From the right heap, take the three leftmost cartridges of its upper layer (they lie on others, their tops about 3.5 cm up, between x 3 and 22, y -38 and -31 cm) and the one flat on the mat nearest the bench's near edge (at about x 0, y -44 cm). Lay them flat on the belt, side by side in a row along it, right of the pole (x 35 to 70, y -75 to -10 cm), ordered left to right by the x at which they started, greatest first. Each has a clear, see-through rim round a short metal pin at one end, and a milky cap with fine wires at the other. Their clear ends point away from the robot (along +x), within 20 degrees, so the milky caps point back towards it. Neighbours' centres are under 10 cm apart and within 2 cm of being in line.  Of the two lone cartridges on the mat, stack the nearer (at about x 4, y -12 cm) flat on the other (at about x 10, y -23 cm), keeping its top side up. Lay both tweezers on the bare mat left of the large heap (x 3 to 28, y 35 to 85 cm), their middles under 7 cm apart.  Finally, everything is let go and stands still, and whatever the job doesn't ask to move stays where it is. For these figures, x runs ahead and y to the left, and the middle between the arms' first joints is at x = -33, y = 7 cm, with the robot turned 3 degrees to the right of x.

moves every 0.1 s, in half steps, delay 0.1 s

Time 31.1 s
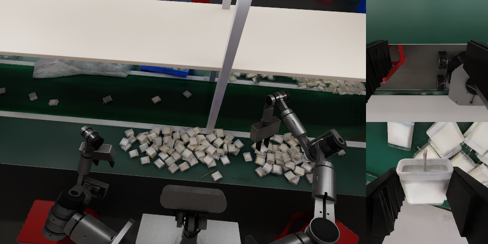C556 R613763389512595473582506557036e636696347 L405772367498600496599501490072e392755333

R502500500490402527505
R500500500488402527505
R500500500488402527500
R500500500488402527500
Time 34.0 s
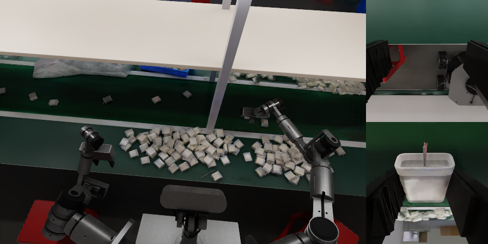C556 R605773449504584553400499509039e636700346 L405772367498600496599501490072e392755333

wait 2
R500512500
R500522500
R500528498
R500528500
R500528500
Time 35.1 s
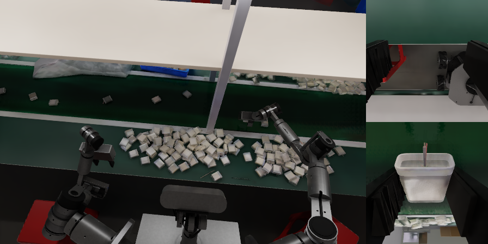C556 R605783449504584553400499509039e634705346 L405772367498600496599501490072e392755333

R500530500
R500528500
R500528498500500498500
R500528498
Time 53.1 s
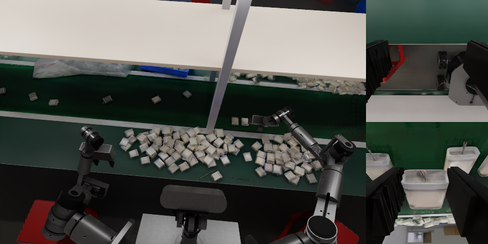C556 R619782442505584554401499511039e650701340 L405772367498600496599501490072e392755333

R511528509e486520503
R504510502e496506500
hold
hold
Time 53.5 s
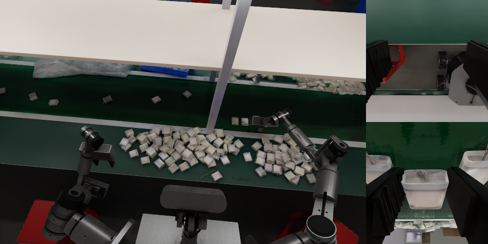C556 R621786443505584554401500510039e647704341 L405772367498600496599501490072e392755333

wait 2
R500512500
R500524500
R500530498
R500530498
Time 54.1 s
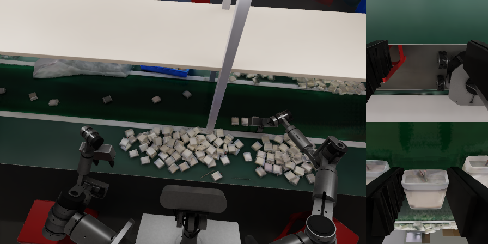C556 R621790443505584554401500510039e646705341 L405772367498600496599501490072e392755333

R500518498
R500504498498500500514
R502500500500500500512
R500496502
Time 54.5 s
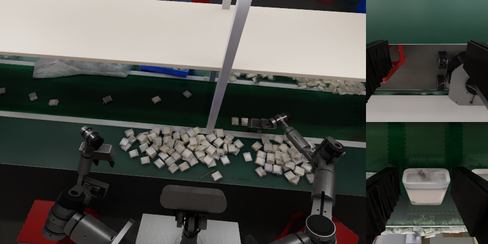C556 R621792443505584553400500510051e646707341 L405772367498600496599501490072e392755333

R500494500
R500470500
R500446500
R482428477489500513500
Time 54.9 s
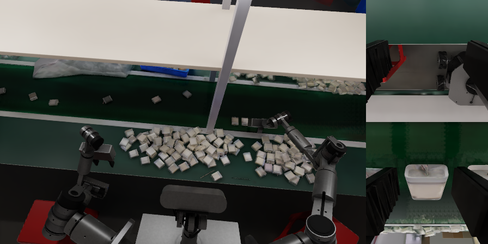C556 R621786442505585553400500510051e648703341 L405772367498600496599501490072e392755333

R462418453478500524500
R449420444476498524500e518452496
R442428437474492522500
R442428433473486516500
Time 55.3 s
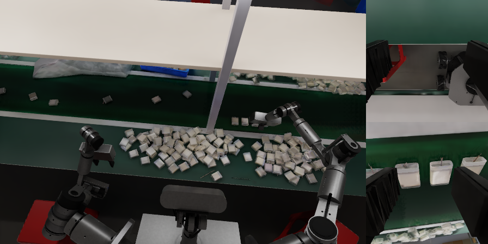C556 R610770429489593534402485509051e650695340 L405772367498600496599501490072e392755333

R442430433473484510500
R442432433478486506500
R442432435484488501500
R467460465494494501500
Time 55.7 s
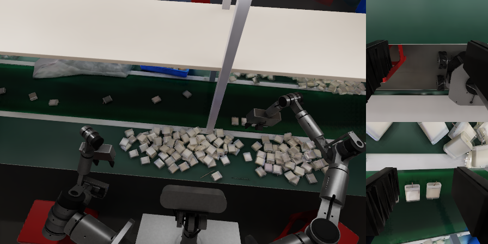C556 R598756414482597516402481502051e649690341 L405772367498600496599501490072e392755333

R492490497
hold
hold
hold
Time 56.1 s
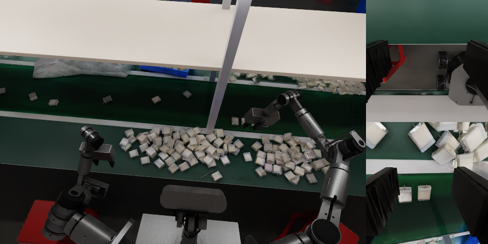C556 R596754413480597516402480501051e648688342 L405772367498600496599501490072e392755333

R494500499e496500502
R475504492498502502500e492498505
R450512484495502506500e487494507
R428518474493504509500e479492510
R409520464493506509500e475490512
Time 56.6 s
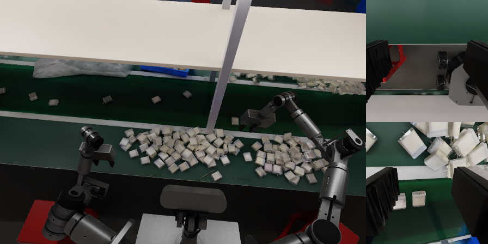C556 R587757410477596514403477505051e646687343 L405772367498600496599501490072e392755333

R399524450491506509500e471486513
R396528437487510509500e467482513
R397532424483514508500e461478513
R402534414478516506500e457474514
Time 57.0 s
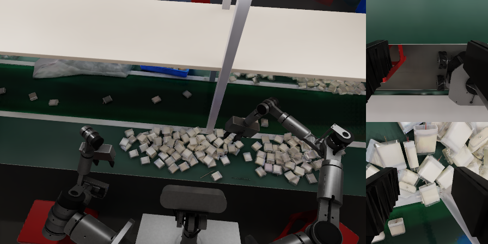C556 R564763396471596506406471517051e639683346 L405772367498600496599501490072e392755333

R414538409476520504500e455470512
R428538406476524500500e455466510
R448538406476528496500e455464508
R464538413477532494500e454460504
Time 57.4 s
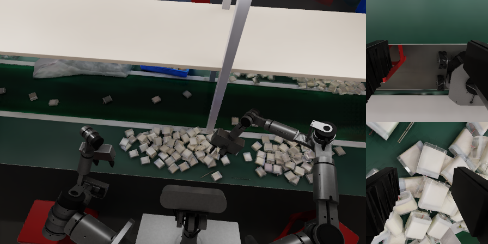C556 R548772376470595494412475541051e629676348 L405772367498600496599501490072e392755333

R484538425479536490500e454458502
R501536438481538486500e454458500
R512532451485538485500e456458498
R519528464489536485500e461460495
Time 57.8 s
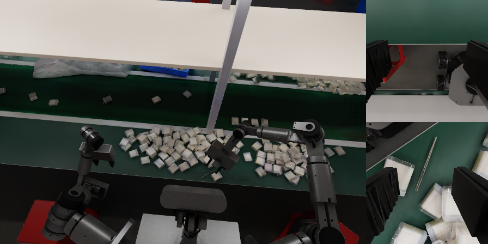C556 R546780362475596488427490568051e620668348 L405772367498600496599501490072e392755333

R526524478493536487500e465464493
R527518488495532488500e469468493
R526512494497526488500e475474492
R520508498499520492500e481482494
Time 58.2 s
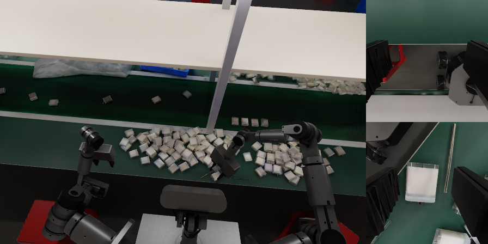C556 R552784359482598489447500585051e613661347 L405772367498600496599501490072e392755333

R512504499500512496500e490490497
R504502500e496496498
hold
hold
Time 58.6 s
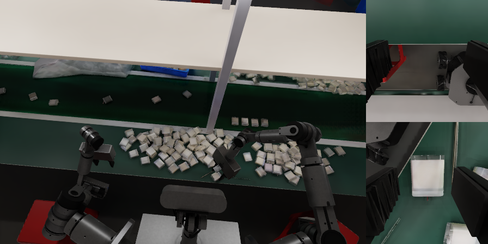C556 R553784358483598490451501587051e611660346 L405772367498600496599501490072e392755333

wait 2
R498512498500498500500
R494522499500496500500
R496516498
R500518498
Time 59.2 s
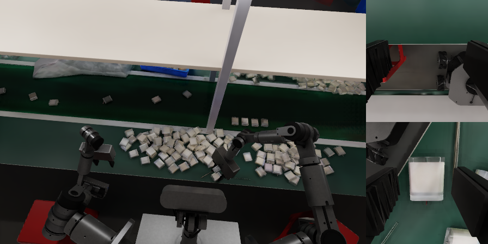C556 R553787358483598489450501587051e610662347 L405772367498600496599501490072e392755333

R500526498
R500528498
R500522500
R500510500500498500495
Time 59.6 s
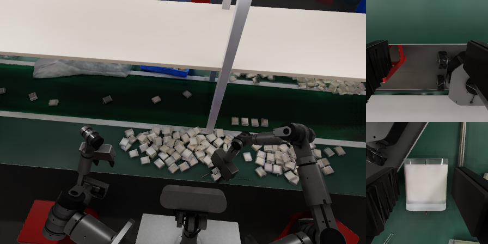C556 R552792358483598489450501587051e609664348 L405772367498600496599501490072e392755333

R500502500500498500495
R500500500500500500491
R500500500500500500491
R500500500500500500491
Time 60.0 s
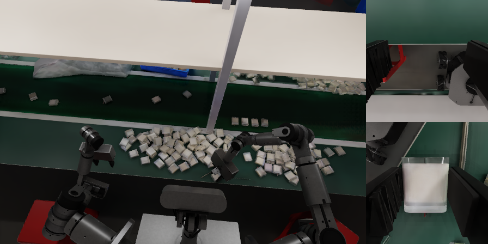C556 R552792358483598490450500586039e609665348 L405772367498600496599501490072e392755333

R500500500500500500491
R500500498500500500491
R500500500500500500495
R500500500500500500495
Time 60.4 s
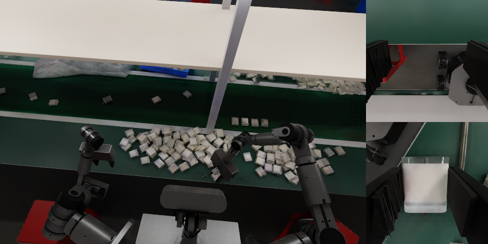C556 R552792358483598490450500586039e609664348 L405772367498600496599501490072e392755333

R500470500500500500495
R502440500500500500505
R527424514504516496500
R554418525509530491500
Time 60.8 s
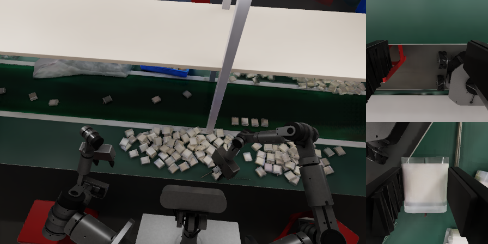C556 R555782359484598491454501589039e613657345 L405772367498600496599501490072e392755333

R571424532511532493500
R581430535512534495500
R548460520500568496500
R508488505488598499500
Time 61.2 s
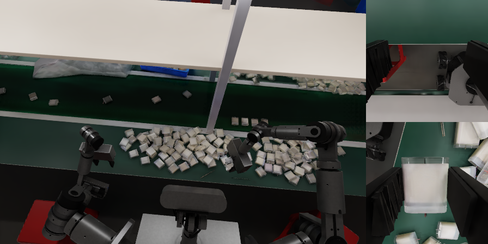C556 R569769365488599501492498600039e618643338 L405772367498600496599501490072e392755333

R500500500486600499500e488492497
R502500500486602499500e492496497
R500500500486602501500
R502500500488602501500
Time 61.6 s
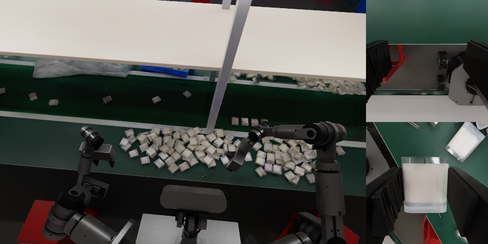C556 R569769364488599499567509574039e615641336 L405772367498600496599501490072e392755333

R502500500494554499500
R502500500498508498500e506504503
Re514506505
hold
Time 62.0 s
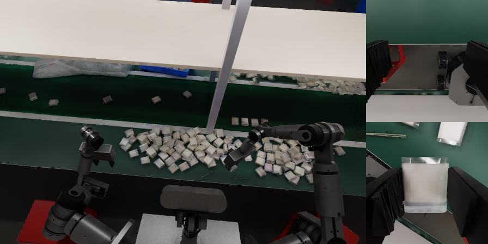C556 R570769364488599499583511555039e613639335 L405772367498600496599501490072e392755333

hold
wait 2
R513506509504506500500e506500499
R551520528508522497500e514502501
R594534544513538493500e522504502
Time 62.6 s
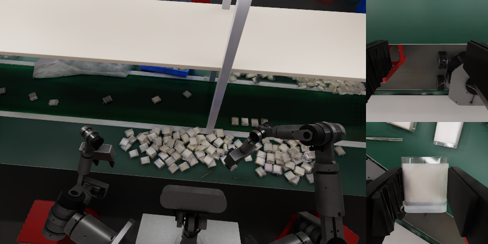C556 R574770367489599503587508549039e615640336 L405772367498600496599501490072e392755333

R621538548517546492500e528506504
R624534540516544495500e530506501
R609528527512538497500e524504502
R567516512508524499500e516504501
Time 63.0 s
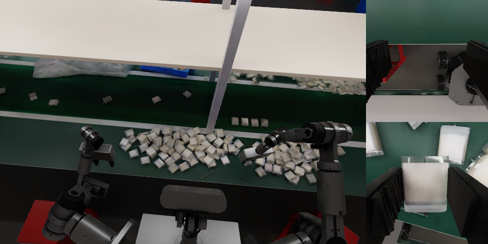C556 R599778376496598518598500518039e620640336 L405772367498600496599501490072e392755333

R526506502502508500500e506502499
R504502500
hold
hold
